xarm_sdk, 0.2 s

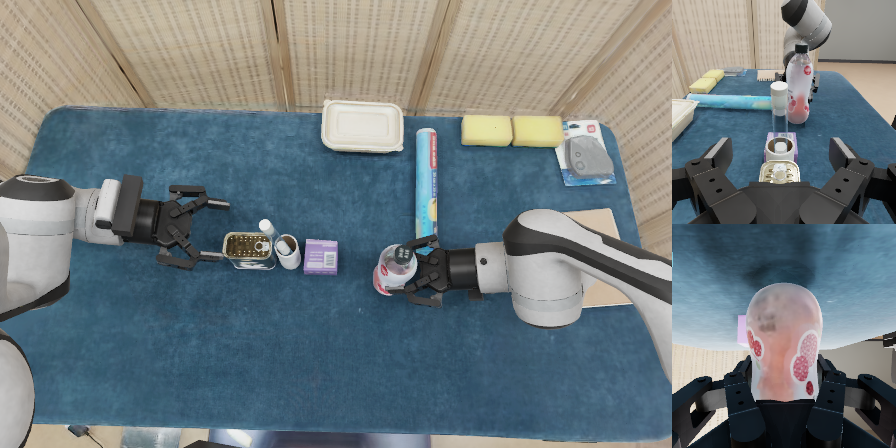R 480 -77 84, -12 91 -40, -99 -13 0, 51. L 482 237 180, 13 -95 -28, -99 -14 2, 85. Camera 280 14 868, 34 4 -94, 16 -99 1
right.set_servo_cartesian([480.1, -77.2, 84.2, -179.7, 66.5, -82.3])
right.set_gripper_position(505)
left.set_servo_cartesian([481.8, 237.0, 179.6, 175.8, -73.7, -78.0])
left.set_gripper_position(849)

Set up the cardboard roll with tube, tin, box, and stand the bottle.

right.set_servo_cartesian([481.2, -74.5, 87.8, -180.0, 66.0, -82.1])
right.set_gripper_position(109)
left.set_servo_cartesian([482.0, 237.1, 179.6, 175.8, -73.7, -78.0])
left.set_gripper_position(848)
